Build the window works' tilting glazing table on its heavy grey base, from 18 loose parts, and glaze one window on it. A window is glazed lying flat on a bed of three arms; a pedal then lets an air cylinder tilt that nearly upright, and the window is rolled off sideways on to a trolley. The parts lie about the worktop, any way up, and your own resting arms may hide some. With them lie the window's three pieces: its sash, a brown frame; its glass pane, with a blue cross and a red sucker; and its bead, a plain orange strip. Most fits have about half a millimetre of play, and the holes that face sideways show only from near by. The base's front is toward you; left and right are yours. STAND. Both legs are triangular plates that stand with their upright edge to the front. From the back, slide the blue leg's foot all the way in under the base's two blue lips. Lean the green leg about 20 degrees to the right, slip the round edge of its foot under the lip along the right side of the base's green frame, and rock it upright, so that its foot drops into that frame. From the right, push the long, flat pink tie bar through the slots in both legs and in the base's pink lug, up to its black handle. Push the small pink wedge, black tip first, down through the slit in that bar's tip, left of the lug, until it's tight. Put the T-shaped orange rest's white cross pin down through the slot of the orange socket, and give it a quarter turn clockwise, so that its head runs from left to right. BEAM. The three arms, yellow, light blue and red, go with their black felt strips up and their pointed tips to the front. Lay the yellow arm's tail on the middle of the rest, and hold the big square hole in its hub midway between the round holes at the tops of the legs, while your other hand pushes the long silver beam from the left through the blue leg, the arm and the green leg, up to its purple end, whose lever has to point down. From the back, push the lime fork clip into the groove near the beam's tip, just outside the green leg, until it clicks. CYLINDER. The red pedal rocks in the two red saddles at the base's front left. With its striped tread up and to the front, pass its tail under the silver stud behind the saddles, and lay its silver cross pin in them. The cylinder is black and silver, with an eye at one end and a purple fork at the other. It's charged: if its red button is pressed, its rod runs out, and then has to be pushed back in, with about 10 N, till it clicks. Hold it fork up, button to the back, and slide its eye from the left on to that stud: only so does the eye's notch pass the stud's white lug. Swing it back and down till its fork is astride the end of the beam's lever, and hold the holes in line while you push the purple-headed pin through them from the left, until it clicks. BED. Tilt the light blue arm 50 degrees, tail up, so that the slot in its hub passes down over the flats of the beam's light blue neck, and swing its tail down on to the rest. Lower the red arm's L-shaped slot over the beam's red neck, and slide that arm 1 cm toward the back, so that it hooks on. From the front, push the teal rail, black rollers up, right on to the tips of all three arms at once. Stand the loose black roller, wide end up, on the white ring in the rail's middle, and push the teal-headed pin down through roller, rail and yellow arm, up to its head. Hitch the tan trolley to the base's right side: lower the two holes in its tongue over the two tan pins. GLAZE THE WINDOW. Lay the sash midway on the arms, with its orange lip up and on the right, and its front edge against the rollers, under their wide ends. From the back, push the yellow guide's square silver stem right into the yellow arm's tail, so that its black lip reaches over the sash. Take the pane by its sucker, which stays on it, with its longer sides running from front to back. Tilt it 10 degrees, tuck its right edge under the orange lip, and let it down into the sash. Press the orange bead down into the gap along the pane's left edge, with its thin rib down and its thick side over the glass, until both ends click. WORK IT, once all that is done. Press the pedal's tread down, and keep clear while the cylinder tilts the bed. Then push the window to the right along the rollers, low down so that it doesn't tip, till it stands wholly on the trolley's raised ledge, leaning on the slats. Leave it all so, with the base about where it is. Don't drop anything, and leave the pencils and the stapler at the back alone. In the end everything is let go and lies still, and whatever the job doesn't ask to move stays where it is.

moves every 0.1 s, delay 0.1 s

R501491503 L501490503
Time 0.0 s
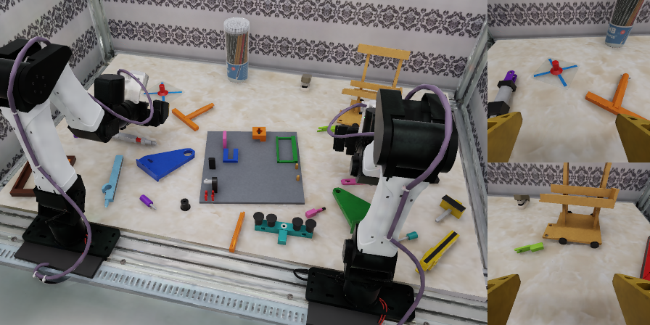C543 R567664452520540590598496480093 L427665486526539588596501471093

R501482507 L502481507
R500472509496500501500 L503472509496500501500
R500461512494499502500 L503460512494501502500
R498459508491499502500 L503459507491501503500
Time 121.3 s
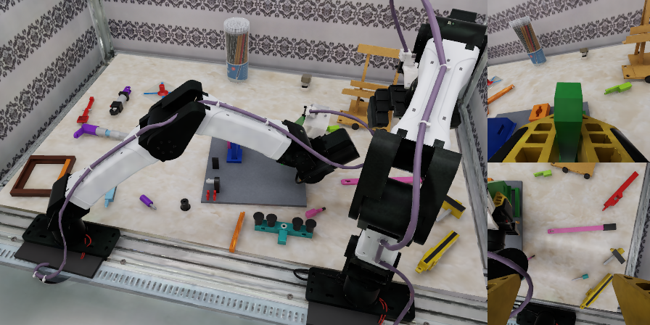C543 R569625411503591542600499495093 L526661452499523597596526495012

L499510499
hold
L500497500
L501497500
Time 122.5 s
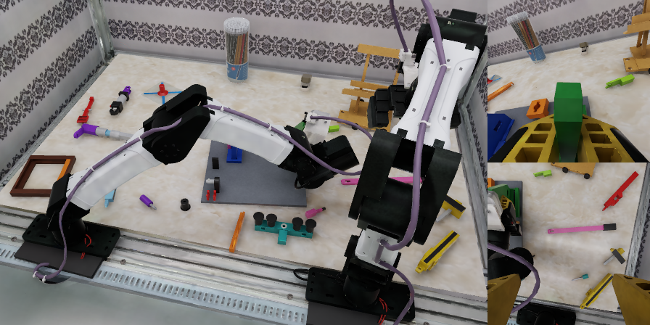C543 R569625411503591542600499495093 L526664452498523597596527495012

hold
L500502501
L500505501499501500490
L500506501
L500509501
L499511501498502501490
L499513501498502501490
L499512501498502501490
L500510501497502501490
L500509501497502501490
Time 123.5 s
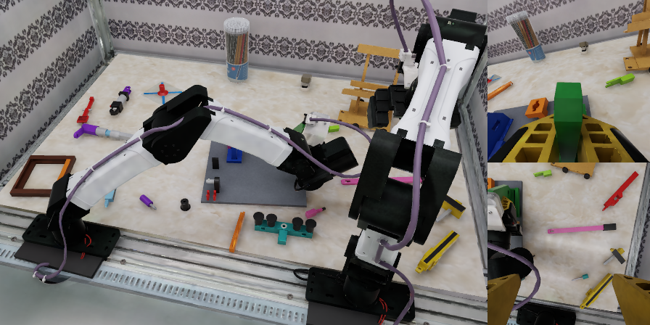C543 R569625411503591542600499495093 L526665452499523597596527495012

L500509501497502502490
L500509501497502502490
L499509501497502501490
L499509500497502501490
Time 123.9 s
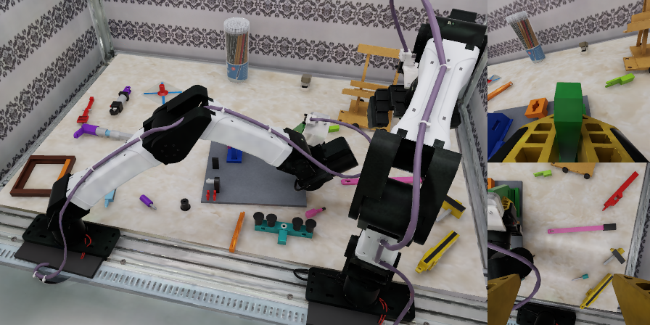C543 R569625411503591542600499495093 L526665453499523597596527495012

L500507500497502501490
L500505500497501501490
L500505500497501501490
L500505500497501501490
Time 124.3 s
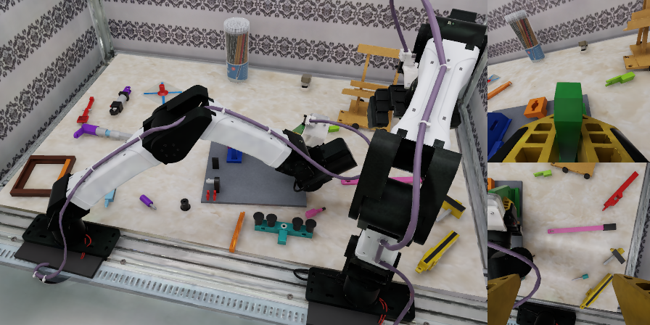C543 R569625411503591542600499495093 L526666453499523597596528494012

L500505500497501501490
L500504500
L500504499
L500504499
L500503499
L500503500
L500503499
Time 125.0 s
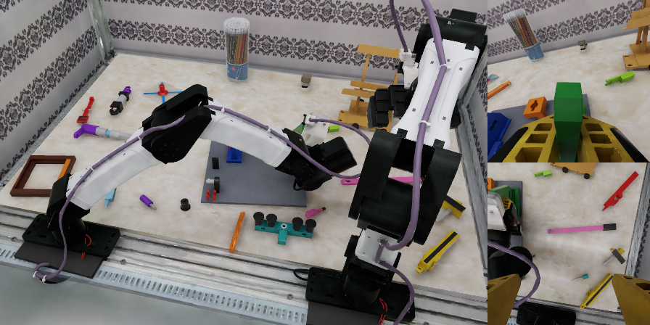C543 R569625411503591542600499495093 L526666453500524597596527494012

L500503499
L500503499
L500503499
L500503499
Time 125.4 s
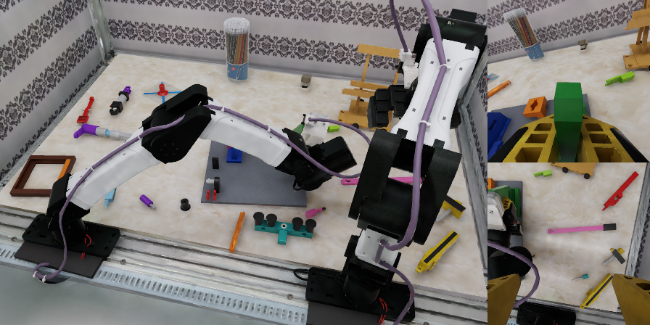C543 R569625411503591542600499495093 L526666453499524597596527494012

L500503499
L501502499
L503503499
L505503498
L507504497500501500490
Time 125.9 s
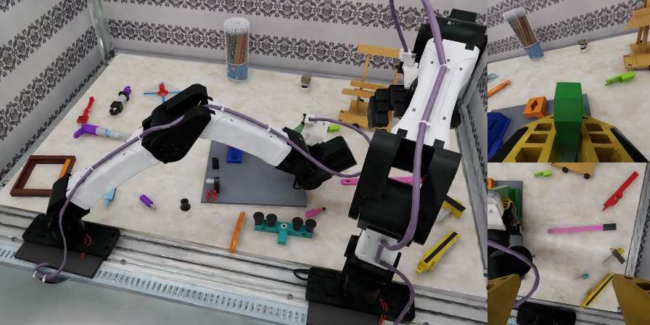C543 R569625411503591542600499495093 L526666453500526597596528493012

L508505497
L509505496
L510505496501501498490
L509505495501501496490
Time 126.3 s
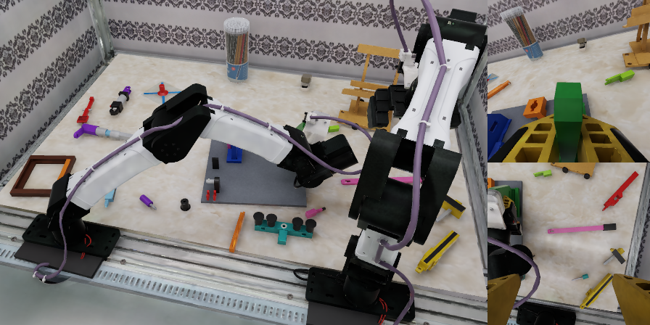C543 R569625411503591542600499495093 L526666453499526596596529493012

L509504495501501495490
L509504495501501495490
L509504495501501494490
L509504495501501494490
L509504495501501494490
L509504495501501494490
L509504495501501494490
L508504495501501495490
L508504495501501495490
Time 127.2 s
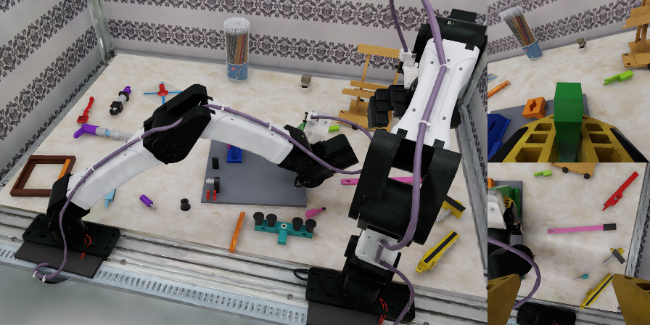C543 R569625411503591542600499495093 L527666453500526596596527493012

L506504495501501497490
L506504496500501497490
L505503497499502497490
L503503497
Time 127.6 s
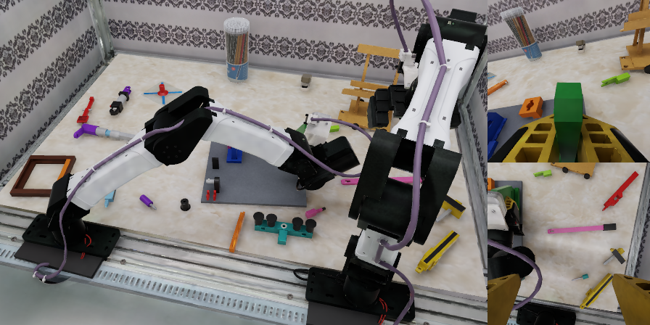C543 R569625411503591542600499495093 L528666453500525597597525494012

L503503497
L503503498
L503503498
L503503497
L503503497
L503503498
L503503498
L503503497
L503503498
L502503498498501497490
L501503498498501495490
L501502498498501491490
L501502499498501488490
L500502499498502486490
L500502499497502486490
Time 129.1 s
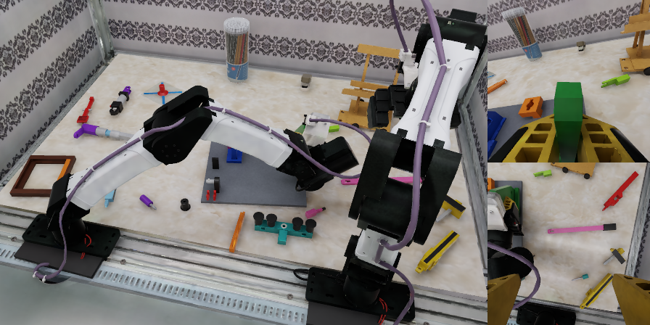C543 R569625411503591542600499495093 L527666453501523597598521494012

L499502499497502486490
L499502499496502487490
L499502499496502487490
L498503499496502488490
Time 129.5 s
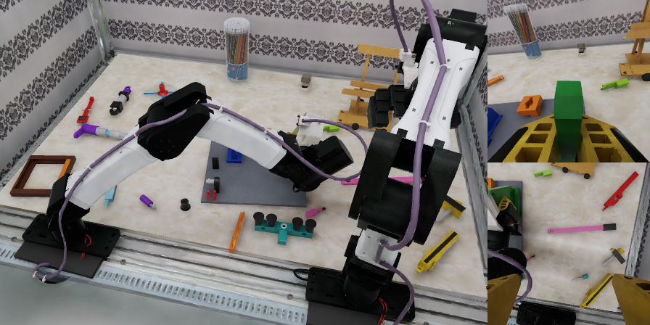C543 R569625411503591542600499495093 L526666453503523597599513494012

L498503499495502488490
L497504499495502489490
L497505499495502490490
L496506499495502491490
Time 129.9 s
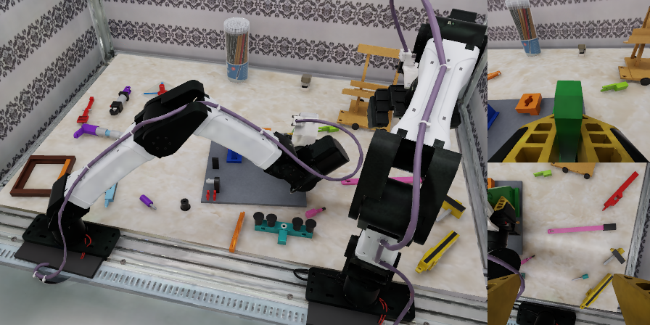C543 R569625411503591542600499495093 L524666453504522597600506494012

L495504500496502493490
L494502501497501495490
L496502501497501497490
L496502501497501499490
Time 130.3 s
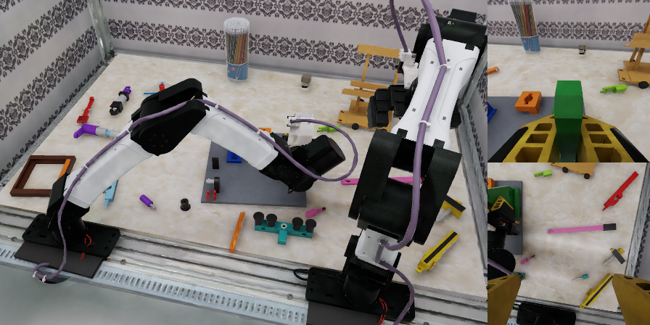C543 R569625411503591542600499495093 L524666453505522597600501494012

L497502501497501499490
L497502501497501499490
L497502501497501499490
L497502501497501499490
L497502501497501499490
L497502501497501499490
L497502501497501499490
L497502501497501499490
L497502501497501499490
L497502501497501499490
L497502501497501499490
R503502503499503501460 L499501500499500499515
R506503505499506503460 L501499499500500500515
R511506510497512507461 L500499500500500500512
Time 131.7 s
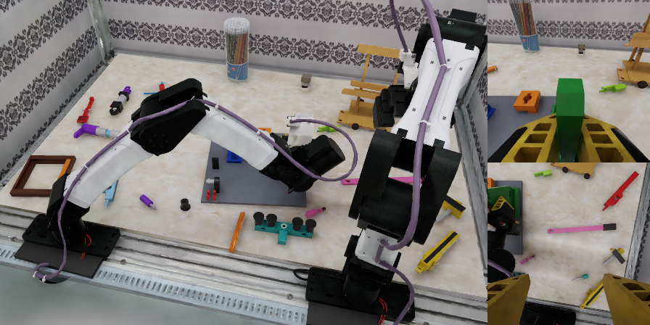C543 R569626412503591541600499494053 L526669451510527596599499490025

R515507514497518509480 L493489506504496502500
R518507518496522511490 L488479514507493501500
R520507519496524511500 L485475517508491501500
R521507519497525511500 L484473510508491501500
